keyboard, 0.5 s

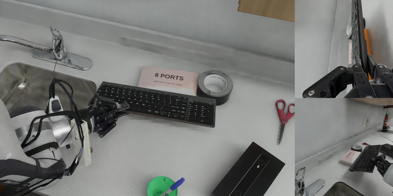R -68 696 473, 84 22 49, -5 94 -34, 13. Camera 808, 0 80 59, 100 0 0

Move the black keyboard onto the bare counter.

> a5 f30 s61 k2 j1 x13
